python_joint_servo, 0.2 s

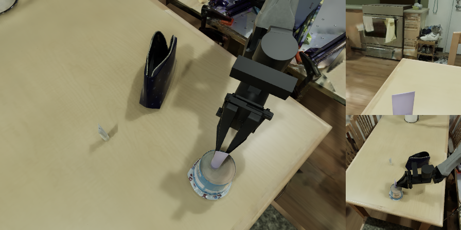R joints 33 126 68 53 14 1, 518 285 116, 94 32 -8, 32 -95 0, 9. Camera 656 320 542, -28 -34 -90, -75 66 -2
arm.servo_j([0.569, 2.194, 1.186, 0.919, 0.240, 0.021])
arm.gripper.move(0.009)

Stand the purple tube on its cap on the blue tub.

arm.servo_j([0.574, 2.231, 1.199, 0.950, 0.239, 0.017])
arm.gripper.move(0.003)
